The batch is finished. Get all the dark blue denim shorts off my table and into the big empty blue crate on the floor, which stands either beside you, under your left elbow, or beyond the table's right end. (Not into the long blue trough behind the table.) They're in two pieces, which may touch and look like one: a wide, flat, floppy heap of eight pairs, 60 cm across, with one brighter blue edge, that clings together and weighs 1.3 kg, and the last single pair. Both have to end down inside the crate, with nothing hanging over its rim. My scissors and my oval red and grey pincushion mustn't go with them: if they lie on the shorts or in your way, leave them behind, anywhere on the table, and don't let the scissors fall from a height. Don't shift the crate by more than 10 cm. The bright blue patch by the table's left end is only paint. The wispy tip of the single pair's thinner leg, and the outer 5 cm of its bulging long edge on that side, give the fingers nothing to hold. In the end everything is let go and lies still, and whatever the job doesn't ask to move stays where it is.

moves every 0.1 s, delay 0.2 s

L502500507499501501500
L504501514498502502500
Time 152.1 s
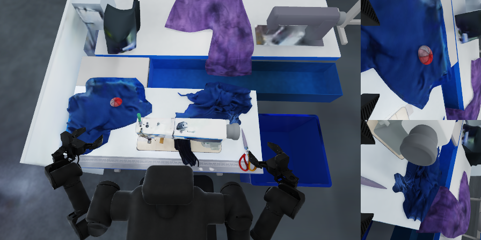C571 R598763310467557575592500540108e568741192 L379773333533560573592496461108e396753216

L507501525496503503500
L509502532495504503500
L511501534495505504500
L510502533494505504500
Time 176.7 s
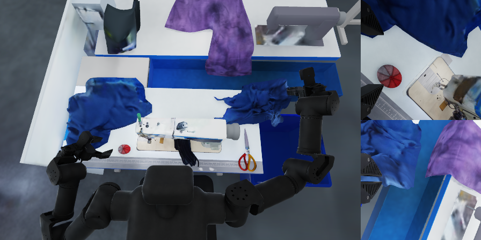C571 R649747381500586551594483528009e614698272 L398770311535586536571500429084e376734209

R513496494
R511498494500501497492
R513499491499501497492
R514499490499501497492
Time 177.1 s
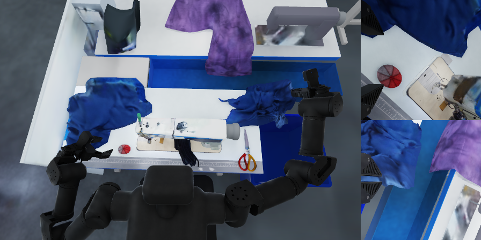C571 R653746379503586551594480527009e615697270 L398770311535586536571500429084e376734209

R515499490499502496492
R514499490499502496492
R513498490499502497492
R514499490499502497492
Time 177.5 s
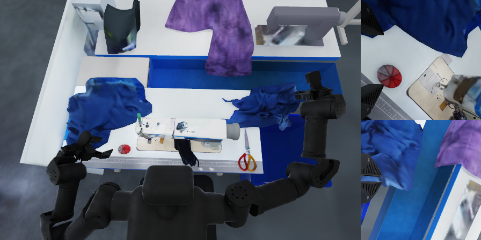C571 R658746375507586550594477525009e616696268 L398770311535586536571500429084e376734209

R511499492499501497492
R511500492499501497492
R512500491499502497492
R513501489499502497492
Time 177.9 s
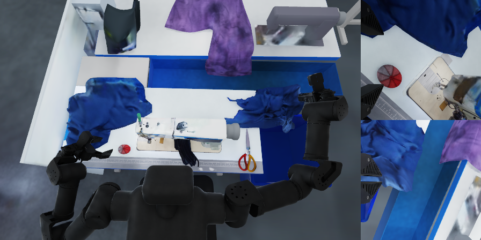C571 R662746372511587548594475524009e617695266 L398770311535586536571500429084e376734209

R512501489499502497492
R512501488498502496492
R512501489498502496492
R512501489499502497492
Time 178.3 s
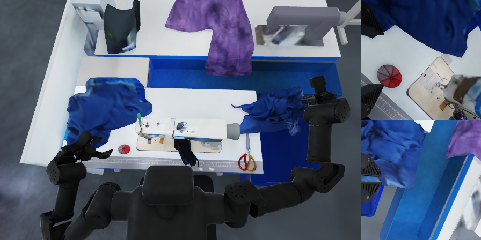C571 R666747368515587547593472522009e618694263 L398770311535586536571500429084e376734209

R509500491
R509500491499501497492e501502496
R509502490498502497492e501502496
R508506489498502498492
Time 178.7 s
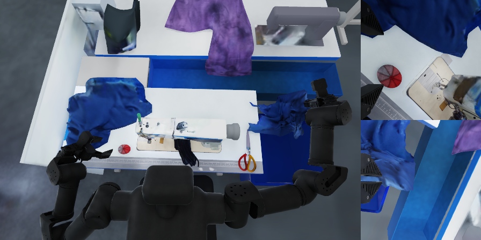C571 R670748364519587545593469521009e619693261 L398770311535586536571500429084e376734209

R509505489498501498492
R511503488498501497492
R511502489498502497492
R510503489498502497492
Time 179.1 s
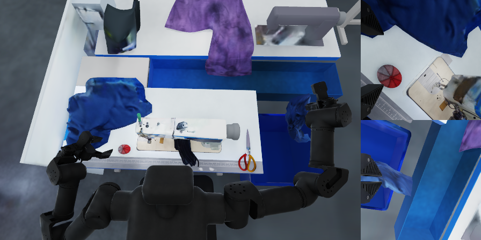C571 R673751359522588541593468520009e619693259 L398770311535586536571500429084e376734209

R508501491498501498492
R505503491498501499492
R506505490498501498492
R507507488497501498492
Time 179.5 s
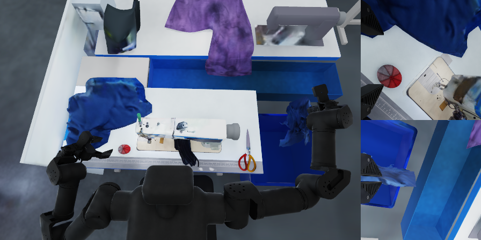C571 R675752355524589538592467519009e620692257 L398770311535586536571500429084e376734209

R507506488497501498492
R507507488497501498492
R507507488497501498492
R507507488497501499492
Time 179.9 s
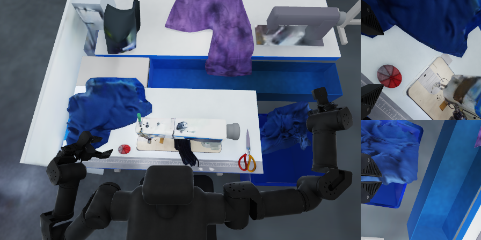C571 R678756350526590534592466519008e620690256 L398770311535586536571500429084e376734209

R506505491
R505506491498501499493
R504507489
R503509488497501499493
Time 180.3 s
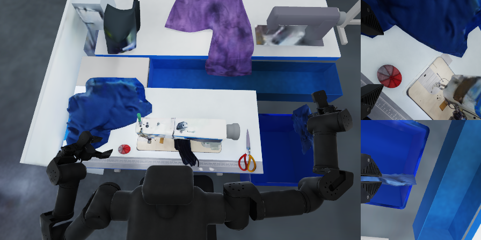C571 R679759347527591532592466519008e621690255 L398770311535586536571500429084e376734209

R504509487496500499493
R502510489496500500493
R504509489497501499493
R505509489497501499493
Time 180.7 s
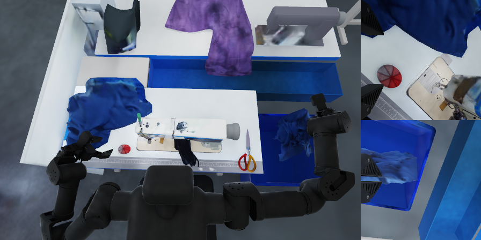C571 R679763343527592528593468520008e621688254 L398770311535586536571500429084e376734209

R504507490
R504507491498501499493
R505508490497501499493
R504510489497501499493
